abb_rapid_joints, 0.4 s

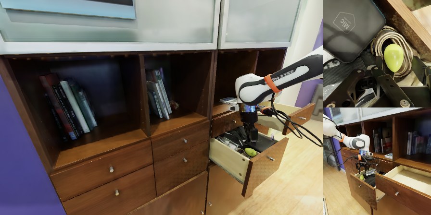R joints -3 -1 6 -128 -3 112 -48, 450 19 -119, -26 -5 -97, -79 59 18, 50. Camera 55 626 309, 89 -29 -34, -33 -94 -6
MoveAbsJ [-2.5,-1.4,6.0,-127.6,-2.8,111.8,-48.0], vmax, fine, tool0;
g_MoveTo 50.2;

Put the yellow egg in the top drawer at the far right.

MoveAbsJ [-2.2,-1.2,6.3,-134.5,-2.1,121.7,-46.9], vmax, fine, tool0;
g_MoveTo 57.7;
